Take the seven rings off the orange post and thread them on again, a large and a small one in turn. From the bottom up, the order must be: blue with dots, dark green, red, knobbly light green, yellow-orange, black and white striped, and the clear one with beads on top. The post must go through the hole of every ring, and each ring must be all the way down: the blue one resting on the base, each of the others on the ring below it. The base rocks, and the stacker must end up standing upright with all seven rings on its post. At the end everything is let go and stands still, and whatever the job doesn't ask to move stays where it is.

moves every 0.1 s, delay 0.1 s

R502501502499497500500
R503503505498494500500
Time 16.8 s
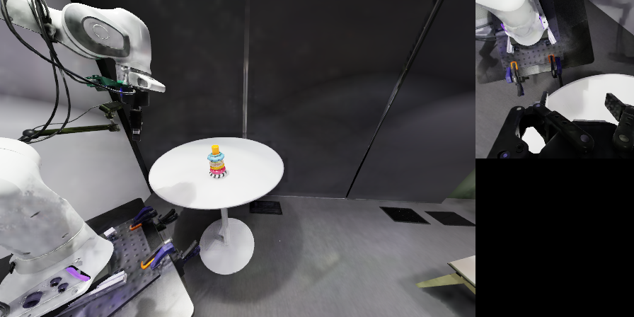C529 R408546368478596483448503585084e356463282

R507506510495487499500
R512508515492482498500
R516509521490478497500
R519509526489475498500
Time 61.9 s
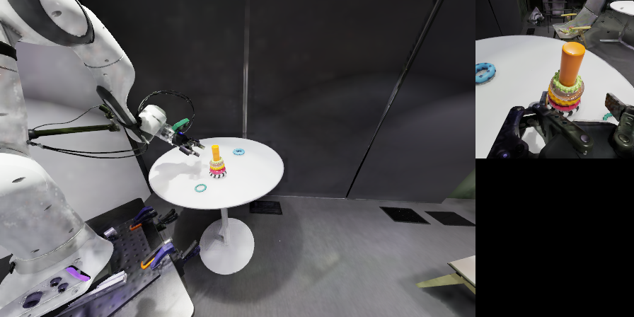C529 R454587422586551491490500400085e396468344

R536515500
R530514503
R529515504502498500500
R526514506
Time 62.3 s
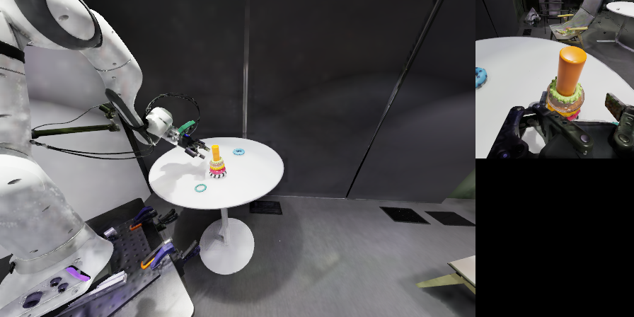C529 R462590420586550489488498401085e399470345

R524513507502498499500
R522513506502498499500
R518513506503498500500
R514512506503497500500
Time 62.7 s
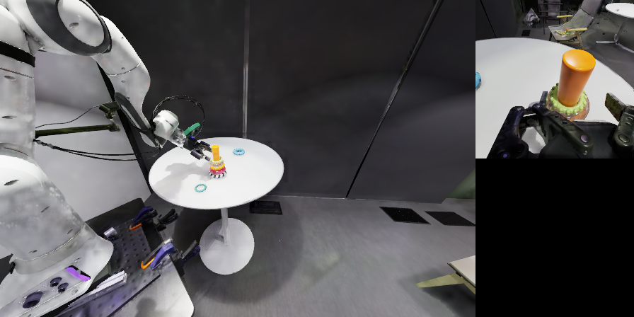C529 R468593420586550488487498401085e402472347

R511511506503497500500
R510510506503497500500
R509510506502497500500
R508509505502497500500
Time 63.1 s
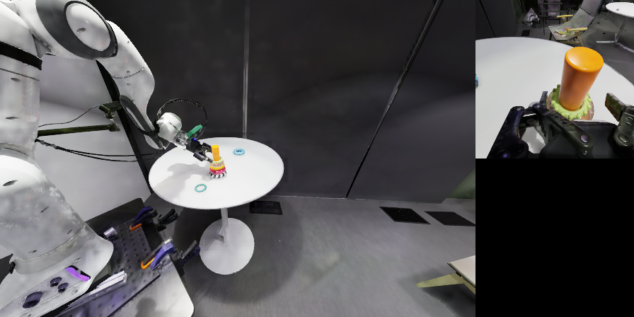C529 R471596420586550488487498401085e404474349

R507509505502497500500
R506509505503497500500
R505508506503497500500
R504506506503497500500
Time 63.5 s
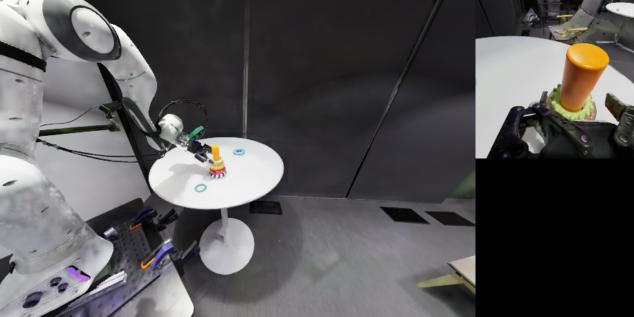C529 R472597420586549488487498401085e405475350

R504504506503497500500
R503503505503497500500
R503502505502497501500
R503502505502497501500
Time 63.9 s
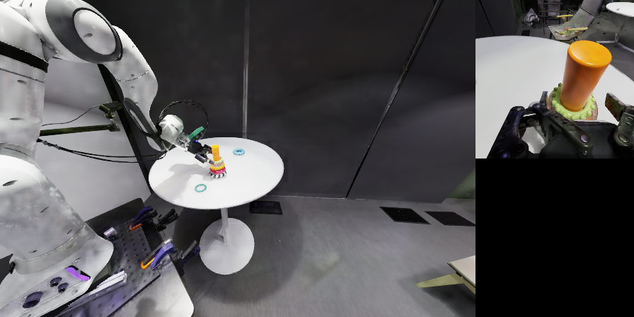C529 R472598420586549488487499401085e405475350

R503502503502498500460
R502501502501498500460
R500501500501499500462
R499501499500500500472
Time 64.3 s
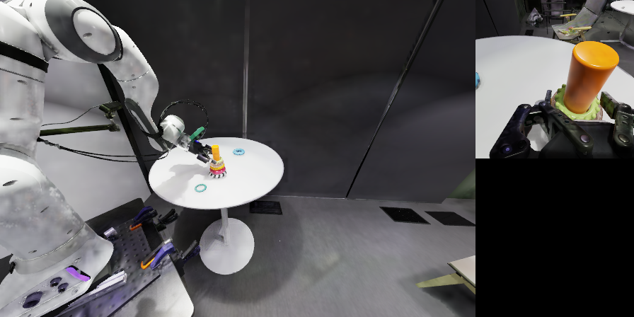C529 R474599422586550491490500401069e406475350

R498500499500500500480
R498500498500500500481
R498500498500500500481
R498500498
R498500499
R498500499
R499500499
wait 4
R499492499
R498486498
R498475497
R498464497
R498448496
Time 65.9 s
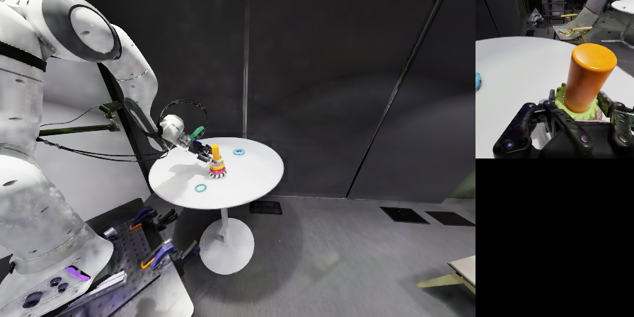C529 R473597422587550492490501401064e405474349

R497436495
R497428494
R497424492
R495428500498499502490
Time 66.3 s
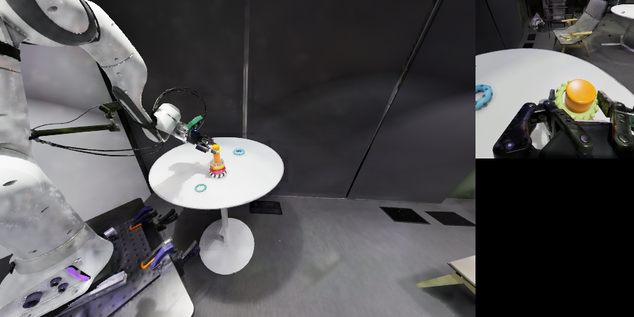C529 R473581423587548493490502401064e400468342

R492434508498498502490
R489456522498496503490
R488476533498495503490
R488491542498494503490
